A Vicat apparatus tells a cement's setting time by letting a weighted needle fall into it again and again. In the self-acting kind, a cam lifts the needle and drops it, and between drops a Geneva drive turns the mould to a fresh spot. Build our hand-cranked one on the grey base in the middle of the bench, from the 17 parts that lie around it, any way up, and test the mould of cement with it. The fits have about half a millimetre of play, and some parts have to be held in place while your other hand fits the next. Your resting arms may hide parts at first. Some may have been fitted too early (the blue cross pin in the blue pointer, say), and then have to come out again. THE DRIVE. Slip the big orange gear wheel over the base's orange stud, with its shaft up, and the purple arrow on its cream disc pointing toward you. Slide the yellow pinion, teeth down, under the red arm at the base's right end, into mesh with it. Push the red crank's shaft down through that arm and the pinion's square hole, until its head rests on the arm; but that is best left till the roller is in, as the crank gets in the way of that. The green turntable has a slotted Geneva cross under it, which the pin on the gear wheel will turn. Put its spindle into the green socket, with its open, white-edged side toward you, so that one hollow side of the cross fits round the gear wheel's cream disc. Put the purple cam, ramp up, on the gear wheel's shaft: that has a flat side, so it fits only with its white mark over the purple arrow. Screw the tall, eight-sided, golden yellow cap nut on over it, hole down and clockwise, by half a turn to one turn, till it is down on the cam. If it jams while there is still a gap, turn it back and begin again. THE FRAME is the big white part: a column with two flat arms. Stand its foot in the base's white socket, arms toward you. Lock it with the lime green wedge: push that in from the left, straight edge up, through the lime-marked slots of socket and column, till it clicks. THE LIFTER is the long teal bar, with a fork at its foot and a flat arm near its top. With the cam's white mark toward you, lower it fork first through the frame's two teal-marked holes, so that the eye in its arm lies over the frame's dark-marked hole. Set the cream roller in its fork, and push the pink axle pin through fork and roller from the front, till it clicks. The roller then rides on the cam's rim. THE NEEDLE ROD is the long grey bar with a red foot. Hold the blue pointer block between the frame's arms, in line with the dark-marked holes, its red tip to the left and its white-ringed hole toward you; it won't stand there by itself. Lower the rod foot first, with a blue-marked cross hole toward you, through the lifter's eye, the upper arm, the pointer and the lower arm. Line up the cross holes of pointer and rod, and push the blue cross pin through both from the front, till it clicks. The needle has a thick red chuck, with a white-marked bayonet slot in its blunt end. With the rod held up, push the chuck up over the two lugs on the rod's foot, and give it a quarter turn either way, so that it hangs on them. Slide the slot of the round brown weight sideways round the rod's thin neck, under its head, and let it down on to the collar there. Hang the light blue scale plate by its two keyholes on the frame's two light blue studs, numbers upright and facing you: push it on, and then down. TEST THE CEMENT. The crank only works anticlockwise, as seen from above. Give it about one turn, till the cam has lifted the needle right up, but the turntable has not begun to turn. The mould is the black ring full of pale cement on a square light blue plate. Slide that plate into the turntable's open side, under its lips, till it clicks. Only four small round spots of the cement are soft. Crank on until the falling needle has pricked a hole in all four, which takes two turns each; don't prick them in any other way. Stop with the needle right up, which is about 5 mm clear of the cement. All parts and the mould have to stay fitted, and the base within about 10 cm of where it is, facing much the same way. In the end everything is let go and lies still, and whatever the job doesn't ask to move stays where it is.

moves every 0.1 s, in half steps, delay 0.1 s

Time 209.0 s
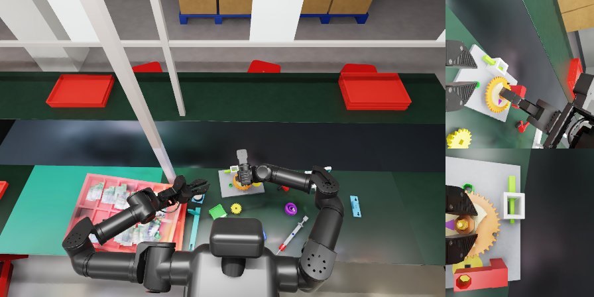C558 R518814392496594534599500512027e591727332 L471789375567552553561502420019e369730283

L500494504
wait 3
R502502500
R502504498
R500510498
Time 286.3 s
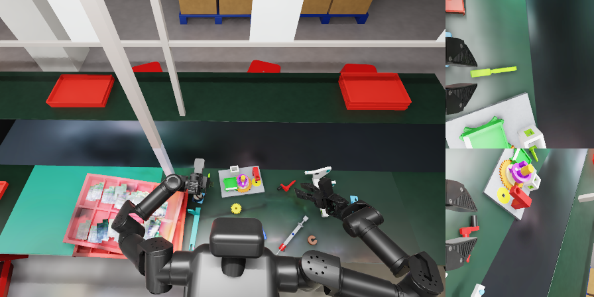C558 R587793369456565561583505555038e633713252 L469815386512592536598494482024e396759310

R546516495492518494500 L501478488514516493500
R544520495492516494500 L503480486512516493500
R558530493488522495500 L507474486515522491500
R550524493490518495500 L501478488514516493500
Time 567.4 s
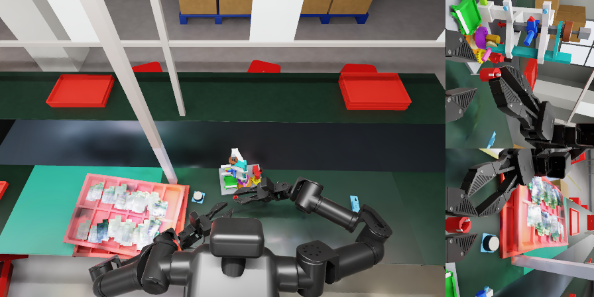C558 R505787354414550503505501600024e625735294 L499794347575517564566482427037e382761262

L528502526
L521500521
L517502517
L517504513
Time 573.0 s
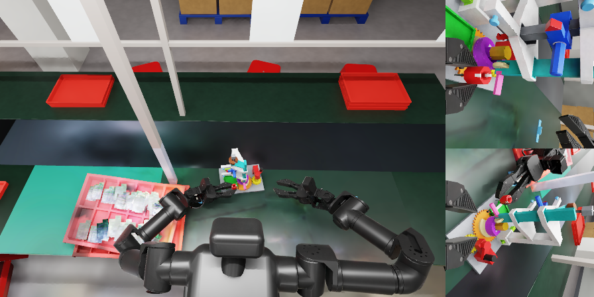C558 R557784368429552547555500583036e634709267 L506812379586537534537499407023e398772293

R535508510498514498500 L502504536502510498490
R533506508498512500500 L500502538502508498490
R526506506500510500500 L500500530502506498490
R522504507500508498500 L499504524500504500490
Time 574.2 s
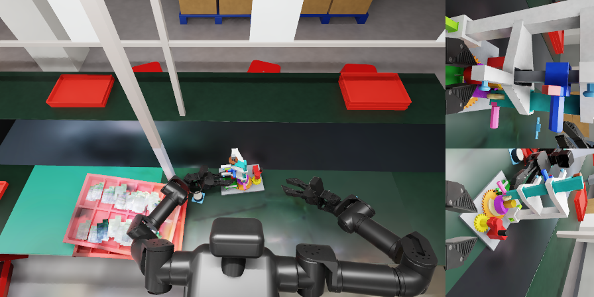C558 R568787372437553556567500575036e634707264 L505812393591534525526501403023e408772306

L502502496
L502502496
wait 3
L502498498500510498490
L502496496498520498490
L498492506500512500490
L497490510
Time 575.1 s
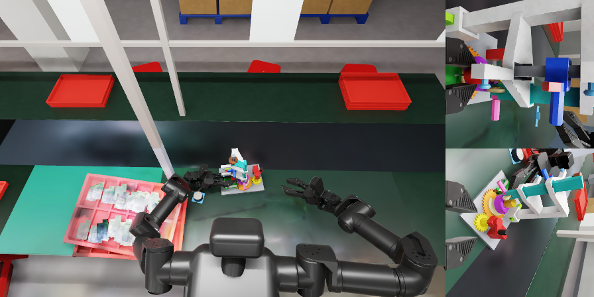C558 R568786372437554556567500574036e634707264 L506813391593534516517500402023e410772308

L498490502
L498488502
L498486502
L498486504
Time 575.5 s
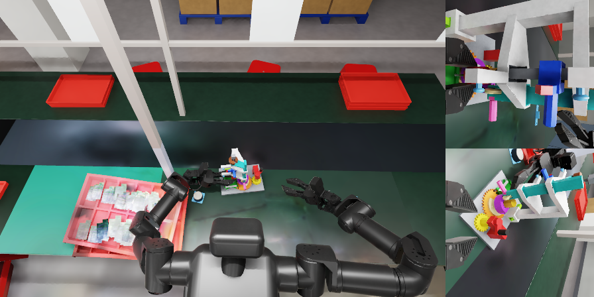C558 R568786372437554556567500574036e634707264 L506811392593534515516500401023e410771309

L500488504
L500490504
L500492504
L500492504
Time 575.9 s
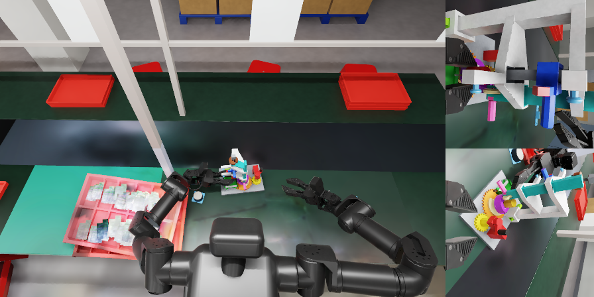C558 R568786372437554556567500574036e634707264 L506810392593534515516500401023e409771309

L500494502
hold
hold
hold
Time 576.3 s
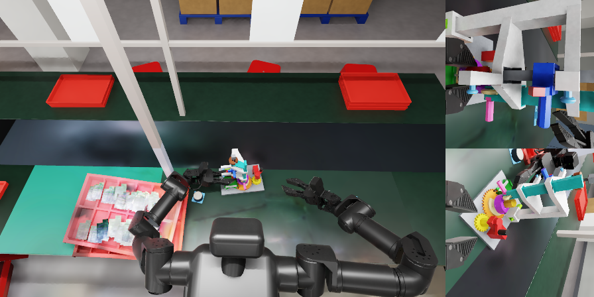C558 R568786372437554556567500574036e634707264 L506809393593534516516501401023e409771309

L498494500
L498488500
L500484500
L500484500500498500490
L500490500
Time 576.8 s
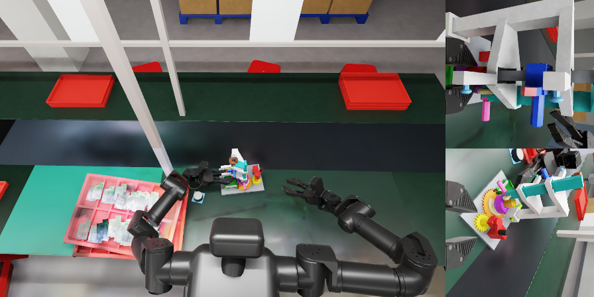C558 R568786372437554556567500574036e634707264 L506807393593534516517501401023e408770309

hold
hold
hold
L500502500500494500490
L500502500500488500490
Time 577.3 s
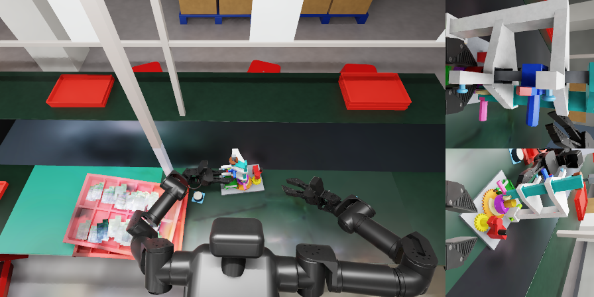C558 R568786372437554556567500574036e634707264 L506806393593533517518501402023e407770308

L500502498500478500490
L498502498500468500490
L498504496500464500490
L498502496500462500490
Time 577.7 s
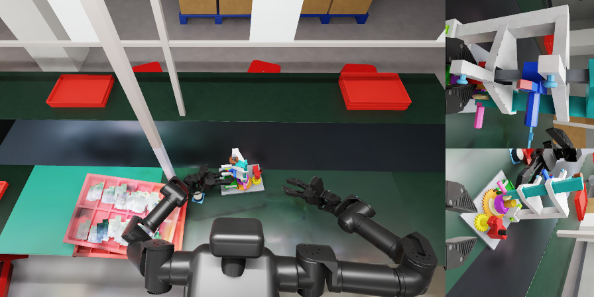C558 R568786372437554556567500574036e634707264 L506806393588533535537501407024e403772301

L500502496500462500490
L500500496500462500490
L500500496500462500490
L500500496500462500490
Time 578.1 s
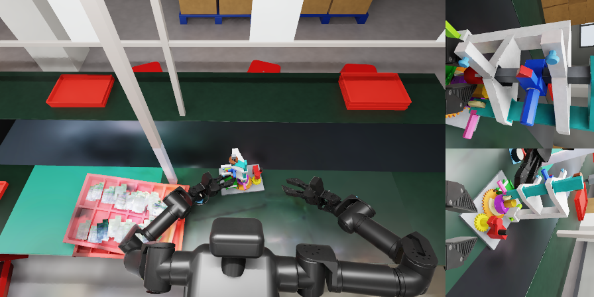C558 R568786372437554556567500574036e634707264 L505806393574533559562502422024e402776291

L502500496500462498490
L502500496500462498490e539534456
L502500494500464500490
L502500494498462500490
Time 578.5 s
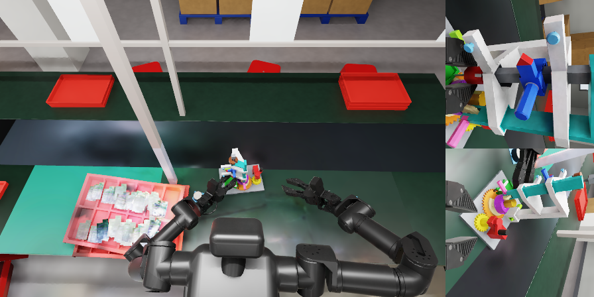C558 R568786372437554556567500574036e634707264 L505806394556533576580502440024e406781284

L504500496498462498490
L506500496500462498490
L504502496500462500490
L504502496500464500490
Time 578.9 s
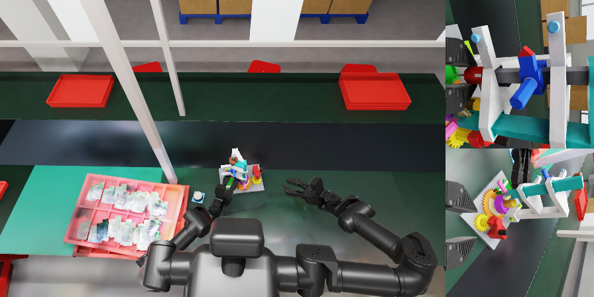C558 R568786372437554556567500574036e634707264 L504806393529533590595501469024e420788277

L504502498500464500490
L506502498500462500490
L506502498500460498490
L506502498500462498490e567502516
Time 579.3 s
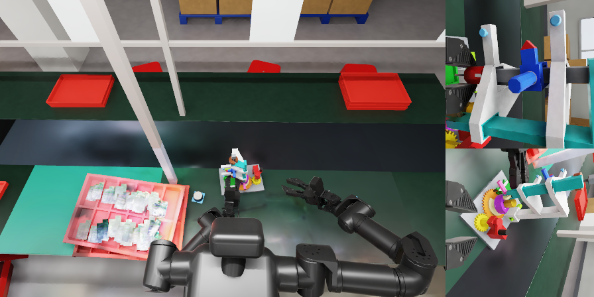C558 R568786372437554556567500574036e634707264 L504806393502533594600502497024e435791274

L506502498500480500490e527500520
L506500500
hold
hold
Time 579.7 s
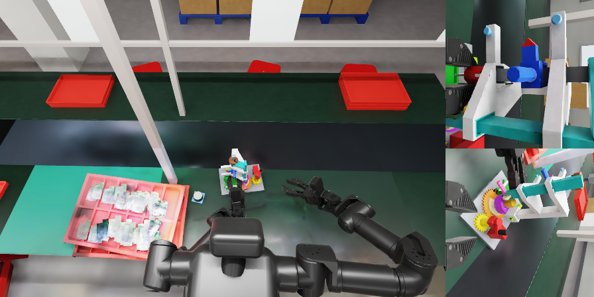C558 R568786372437554556567500574036e634707264 L504806393490533594599501510024e443791275

hold
hold
L502502500500500500514
L502502500500500500508
L502500500500500500506
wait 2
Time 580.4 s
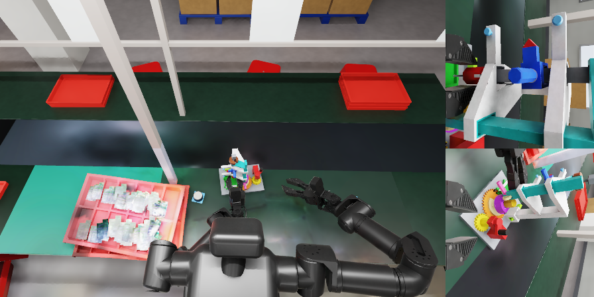C558 R568786372437554556567500574036e634707264 L504806393490533594599501511030e442791275

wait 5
R512504499498504500500 L501494476
R524506497494506498500 L501486454500504500500
R548514491488512495495 L498482440500506500500e451500485
R564514490484516493495 L494478440500508500500e445498489
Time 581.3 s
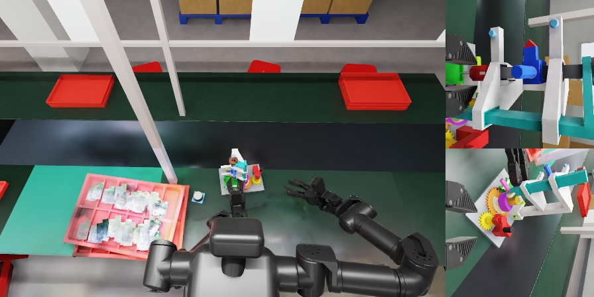C558 R572788371440556556570503572035e634706263 L505804387491533594600501509030e440791273

R550508495488512495500 L500478458502508500500
R550508495488512495495 L488482469498512500500
R562514492484516493500 L474484473496520502500
R562512494486514493500 L467478482498518502500e422484503
